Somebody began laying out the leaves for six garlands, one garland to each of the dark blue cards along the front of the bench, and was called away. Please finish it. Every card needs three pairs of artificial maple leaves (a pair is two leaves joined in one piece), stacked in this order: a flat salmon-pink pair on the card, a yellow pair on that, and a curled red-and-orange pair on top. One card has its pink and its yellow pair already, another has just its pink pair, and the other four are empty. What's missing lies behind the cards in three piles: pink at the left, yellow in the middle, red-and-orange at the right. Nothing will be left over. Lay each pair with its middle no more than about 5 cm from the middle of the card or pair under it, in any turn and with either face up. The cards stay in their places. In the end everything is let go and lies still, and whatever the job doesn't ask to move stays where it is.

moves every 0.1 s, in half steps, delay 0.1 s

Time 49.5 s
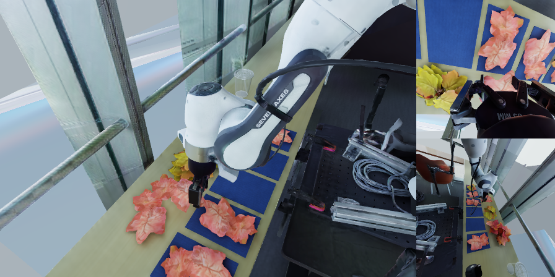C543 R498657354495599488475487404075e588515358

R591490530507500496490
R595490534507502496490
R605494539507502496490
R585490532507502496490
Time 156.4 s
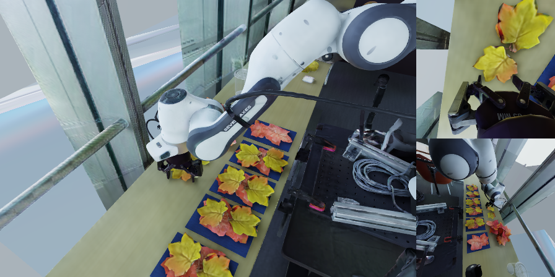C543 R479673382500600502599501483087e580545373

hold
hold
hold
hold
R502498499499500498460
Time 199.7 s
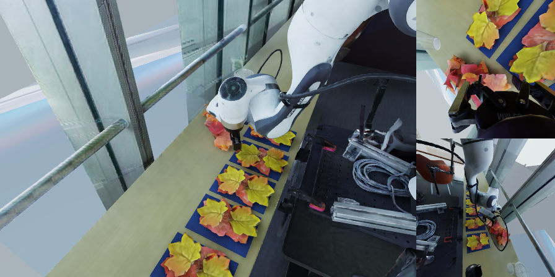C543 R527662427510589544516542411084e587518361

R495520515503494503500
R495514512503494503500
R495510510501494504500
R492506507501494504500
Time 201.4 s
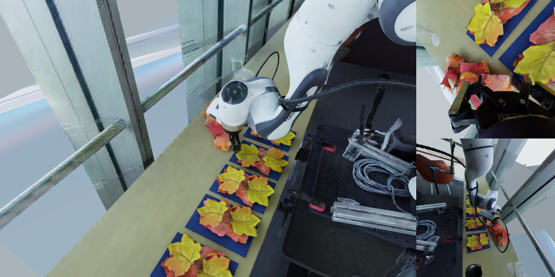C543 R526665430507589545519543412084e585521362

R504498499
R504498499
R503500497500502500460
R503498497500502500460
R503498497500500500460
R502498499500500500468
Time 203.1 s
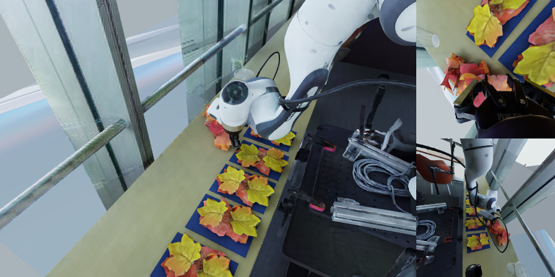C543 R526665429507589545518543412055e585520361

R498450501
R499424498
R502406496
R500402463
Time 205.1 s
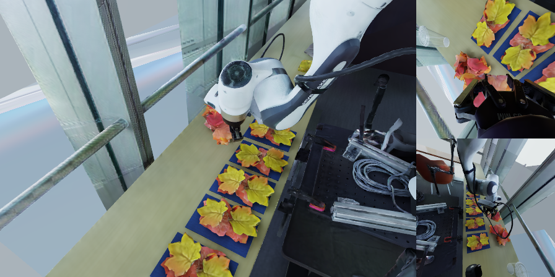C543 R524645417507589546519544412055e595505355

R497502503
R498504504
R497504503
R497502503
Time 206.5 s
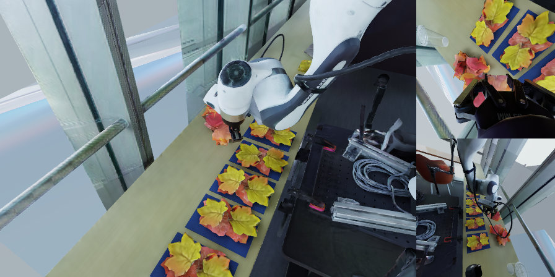C543 R524645415507589545519543412055e595505355

R486500425496486493490
R488498418495480488490
R488494415493474485490
R488492413491470484490
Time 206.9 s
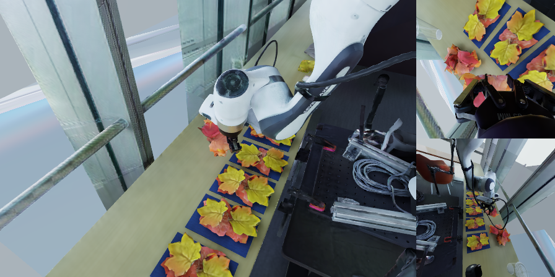C543 R521647403507590542527539412055e595505353

R487490408491468484490
R489490407491468484490
R489492407490466485490
R489492404490466485490
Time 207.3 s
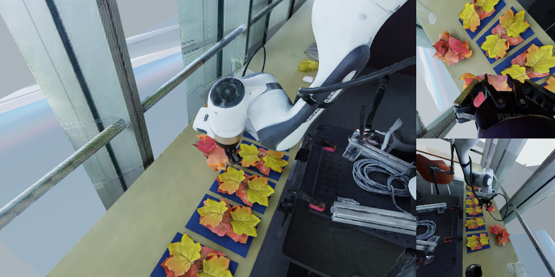C543 R518647389507592539543532415055e595504351

R489492407490466485490
R490492408490466485490
R487494408491466487490
R487494408491466487490
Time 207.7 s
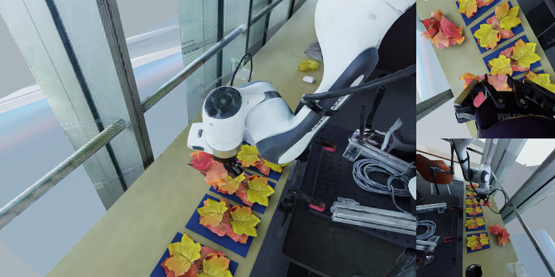C543 R515647374507594534558524422055e595504349

R488496410491466487490
R487498408491466487490
R486500410491466487490
R486504410491466487490
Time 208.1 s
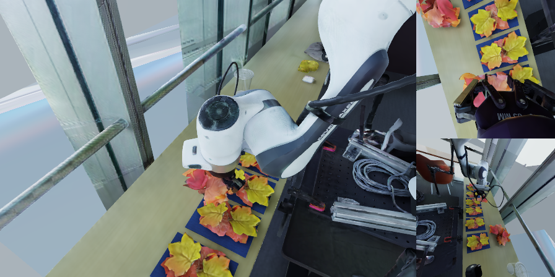C543 R513646360508595530572516432055e595504347

R483508409491464487490
R482514408491464487490
R480518409491466489490
R479522408491466489490
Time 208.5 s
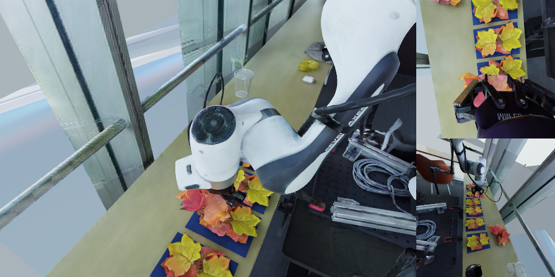C543 R511645345508596526583508445055e594505345

R479524408491464489490
R481524419492468491490
R480528425493474492490
R481530429495478491490
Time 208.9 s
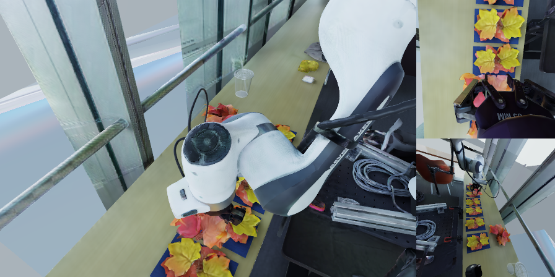C543 R508647332508597522591502459055e592508343

R483534438498484494490
R485536442499488496490
R487538454500492497490
R490538464500494497490
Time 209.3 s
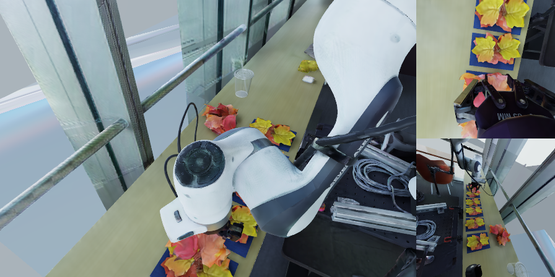C543 R506649322509598520594499466055e589511341

R490538477
R493538485
R493536492
R496534495
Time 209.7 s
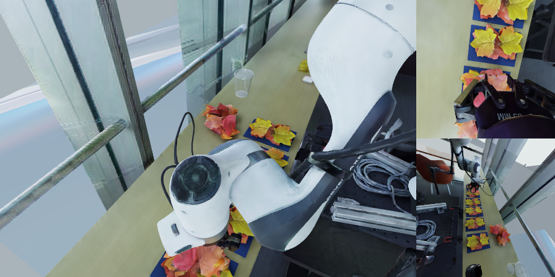C543 R505653318509598519594498467055e587515339

R497530497
R497528497
R496524498
R495522497
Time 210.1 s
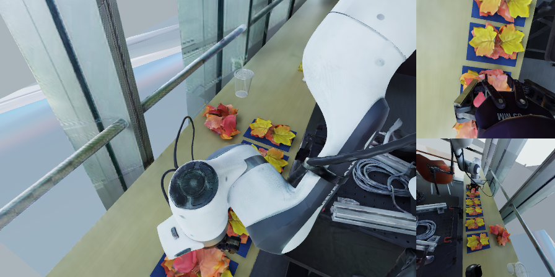C543 R506655318510598519594497467055e586517339

R495520497504498502524
R496518498504498502524
R496516498504498502524
R496516501504498502515
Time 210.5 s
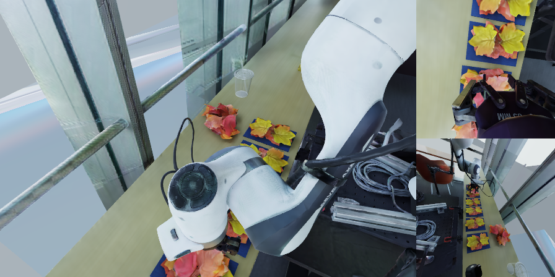C543 R505656318510598519594496467068e586517339

R496514501504498502505
R496514501
R495510504
R495506504
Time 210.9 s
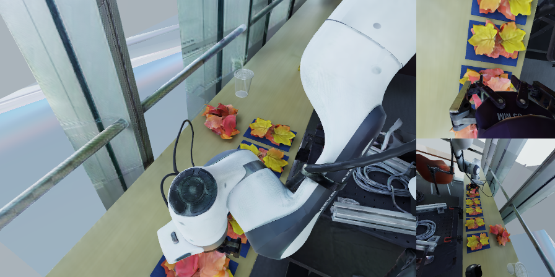C543 R506658318510597520595496468079e585518338

R495502504
R495500504
R497498503
hold
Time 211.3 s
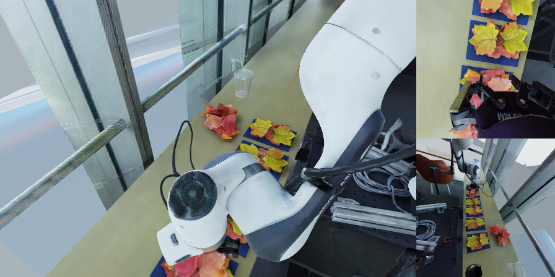C543 R505658318510597521595497468078e585519337

R499484496
R499470493
R499438493500500500512
R502410496499500498512
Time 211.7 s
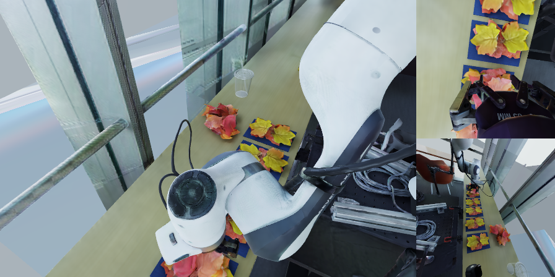C543 R504657318508597521595498468079e586518337

R511412528499502498510
R523426557
R535448584496504495500
R541468578495502494500
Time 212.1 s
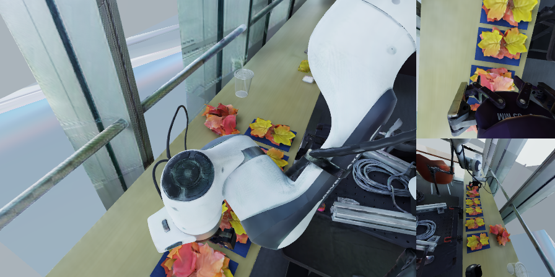C543 R500648321506597522594502467090e588514339

R543476581493502495500
R539478580492502499500
R540476584491502502500
R537476568493502501500
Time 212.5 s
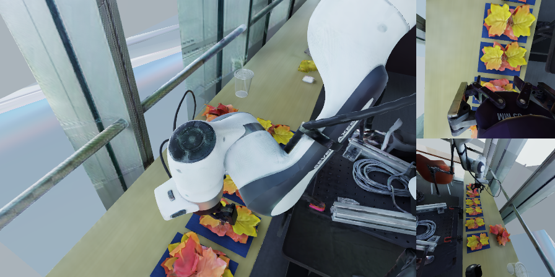C543 R502646334506598521593501464090e590510344

R538474572493502501500
R537474574493502501500
R538474581491502502500
R536476567490502501500
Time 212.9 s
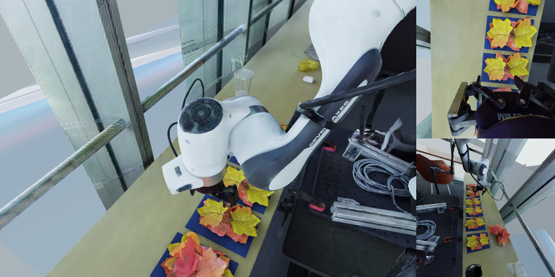C543 R503645346505598519592503462090e592507349

R536476569490502501500
R536474572491504502500
R535474581491504502500
R533476564491502502500
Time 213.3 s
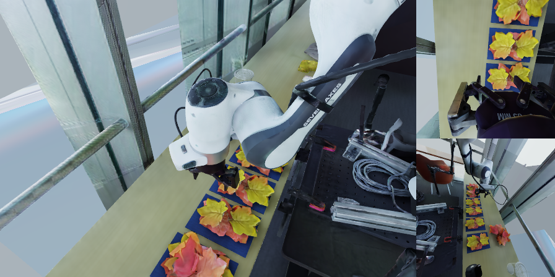C543 R505643358503598517591504459090e595505354

R533478566491502502500
R533478569491502502500
R534476579490504503500
R532478562491502502500
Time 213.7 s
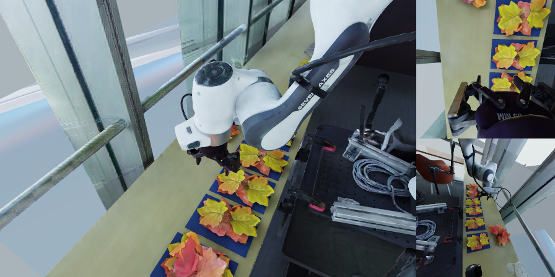C543 R506642370502599516590505457090e597503359

R532478568491502502500
R532478568491502502500
R531476576490502503500
R529478562493502504500
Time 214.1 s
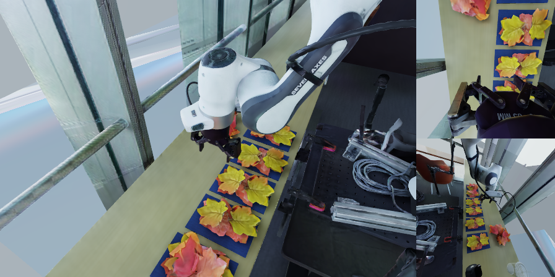C543 R507641382501599514589506455090e599502363

R529478565491502505500
R530478566491502505500
R530478575490502503500
R527480559491502502500
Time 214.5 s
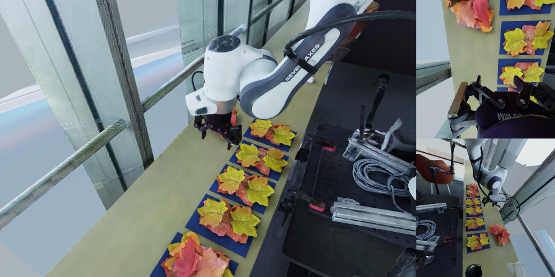C543 R509640394499599512588507452090e601502368

R525478563490502503500
R519478562491502505500
R517476572490502506500
R514478556491502505500
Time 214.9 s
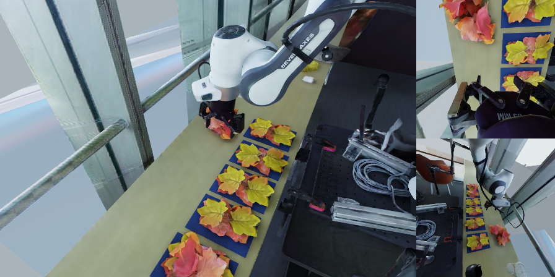C543 R512638407497599510586507450090e603502372

R512480561491502505500
R511482562491502505500
R509482569488502505500
R506486553488502505500
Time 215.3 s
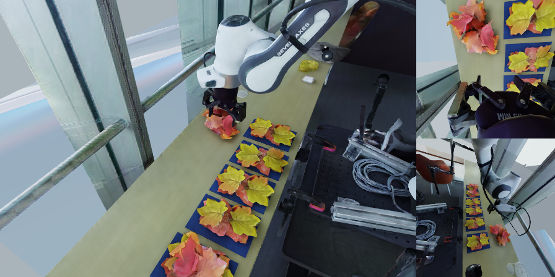C543 R514636419495599509584509447090e605502377

R504490554490502503500
R505494549489500502500
R504496544489500502500
R501498528487498500500
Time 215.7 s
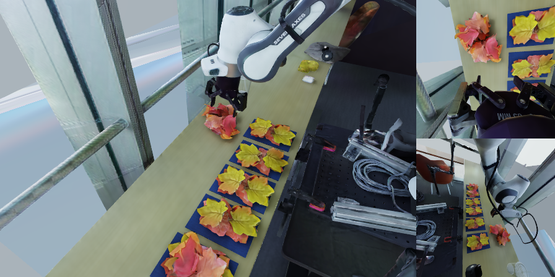C543 R515634429493599509583510445090e607502380

R500500524490498501500
R500500518490498501500
R499498514490498501500
R500498513489498499500
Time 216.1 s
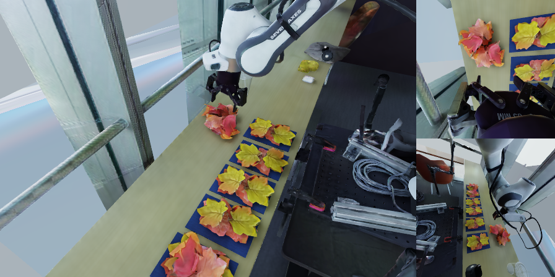C543 R515634435492599508582511444090e607504383

R501498510490498498500
R501498507490496498500
R501498507492496499500
R501498507492496499500
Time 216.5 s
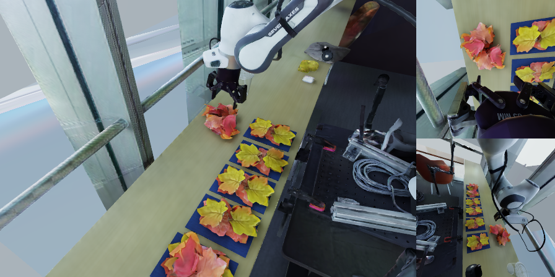C543 R516633439493599508582510444090e607505385

R501500504490498501500
R502500499490498501500
R500500494490496501500
R501500489492496499500
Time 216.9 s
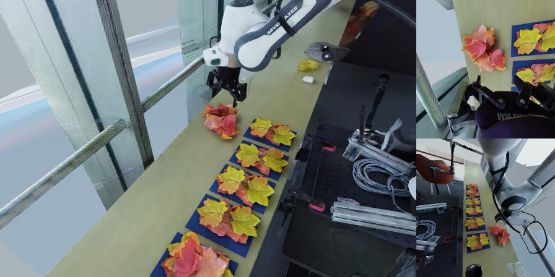C543 R516633441492599508582511444090e607505385

R500500487492496499500
R500500487492496499500
R500500487492498499500
R499498490492498499500
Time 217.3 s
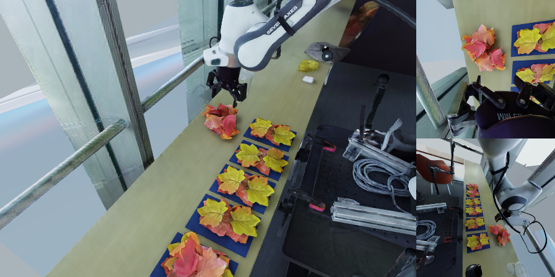C543 R516633441492600506583510444090e608505386

R500498494494498500500
hold
hold
hold
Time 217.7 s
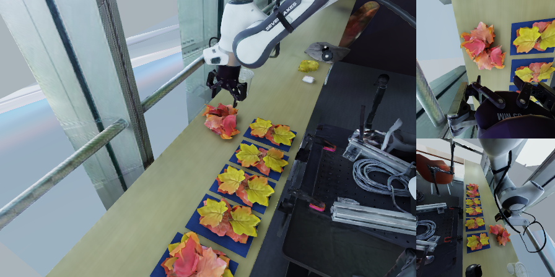C543 R516633440493600503583508445090e608505387

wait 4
R494508502
R488516505
R471540509504502505500
R458562512505502509500
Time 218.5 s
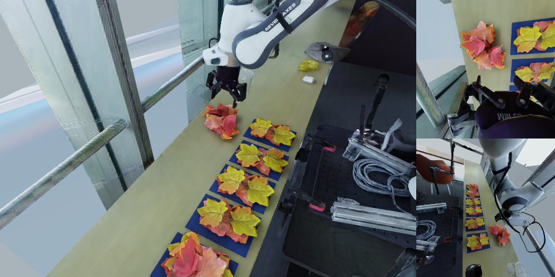C543 R515634440493600503583508445090e607507387

R451584516509502513500
R450598519512502514500
R462578517512502511500
R472570519511502507500
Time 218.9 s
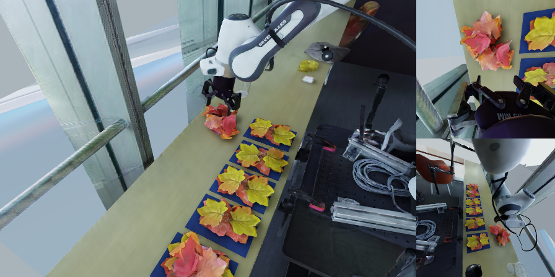C543 R510644440487599504583513445090e604513390

R476558518510502505500
R482540518510502502500
R484538519510502502500
R486536517510502502500
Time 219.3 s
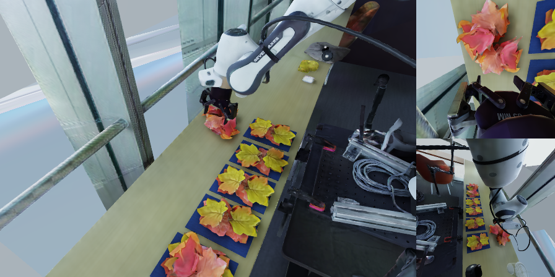C543 R508653441485599504582514445090e600520392

R487528516508502501500
R489528515508502501500
R489526515508502501500
R489522515508502501500
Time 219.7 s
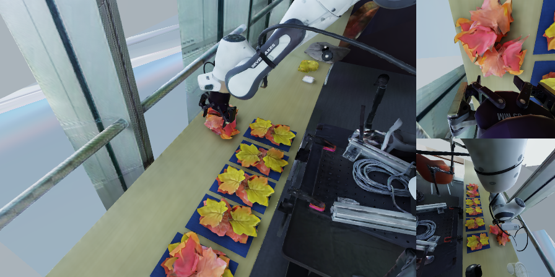C543 R507658442485599504582515445090e599524393

R489522512510502502500
R489522512510502502500
R492518512508502501500
R492518512508500501500
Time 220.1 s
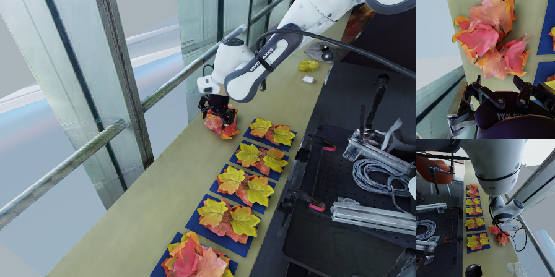C543 R506661442485599504582515445090e598526394

R492516512508500501500
R493512511508500501500
R493508511508500501500
R495504510508500501500
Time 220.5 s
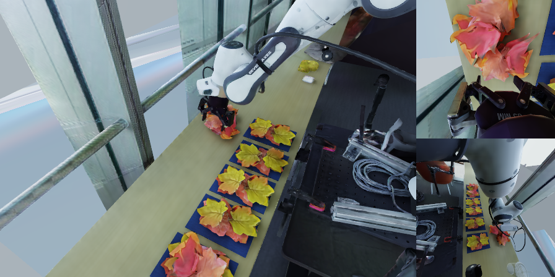C543 R506663442485599504582515445090e597528395

R495502510508500501500
R495502510510500499500
R497502508510500499500
R497502505508502501500
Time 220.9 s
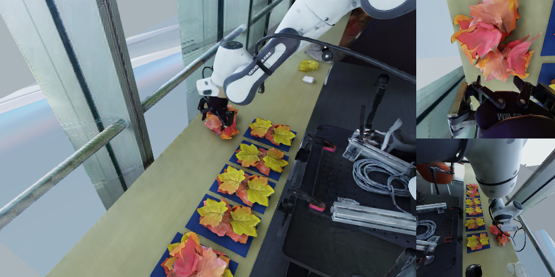C543 R506663443485599505582515445090e597528394

R497502503
hold
R503500503
R505500503
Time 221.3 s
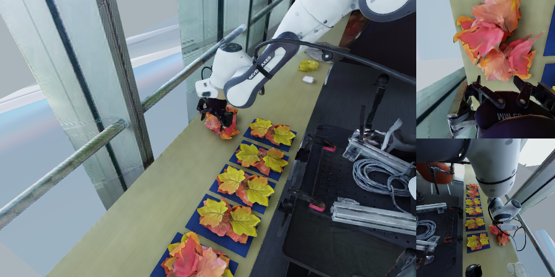C543 R505663443485598508582517445090e596529393

R504498502
hold
hold
hold
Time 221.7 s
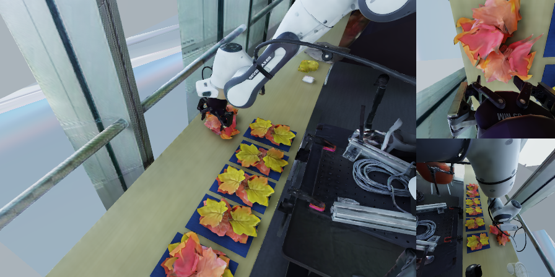C543 R505663444485598509582517445090e596529393

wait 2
R502498496498500501460
R502498496498500501460
R502500496498500501460
R503500497499500498461
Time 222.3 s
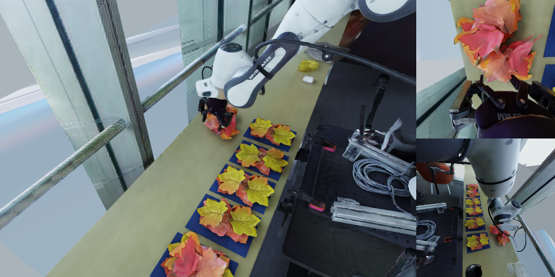C543 R505663444485598509582518445072e596529393

R503498497499500498471
R502498499499500498481
R502498499499500498483
R502498499499500498483
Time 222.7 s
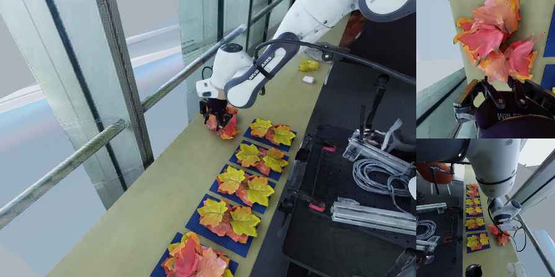C543 R505663444485598509582518445056e596529393

R502498499499500498483
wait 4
R497498497
R495496497
R486494493
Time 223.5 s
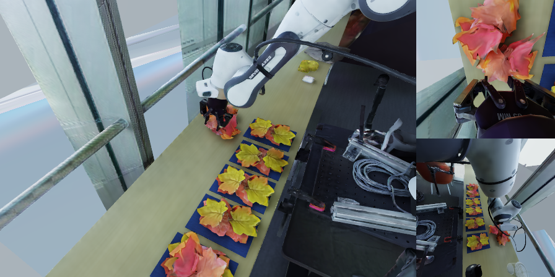C543 R505663443485599508582517445056e596528393

R478490490
R471480488
R467470486
R471452491
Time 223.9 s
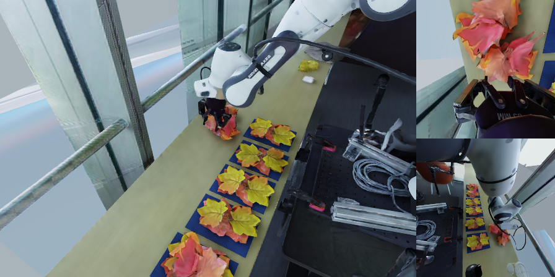C543 R503662442485599507582516445056e596528393

R479438494
R490422501
R498412504
R503402497
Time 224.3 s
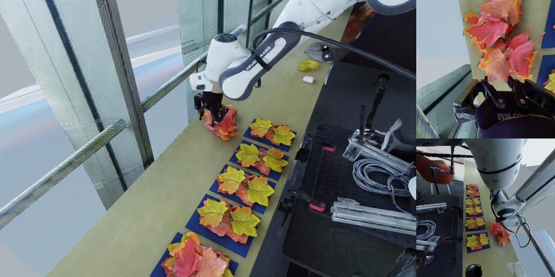C543 R500654441485599508582517445056e597524391

R509396489
R512414468
R513438454
R513462447
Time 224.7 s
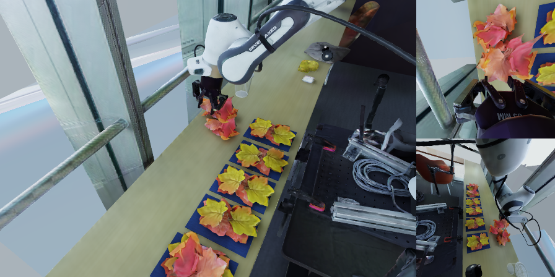C543 R499640440485599509582517446056e600516388

R511480451
R509486458
R505488469
R505490475
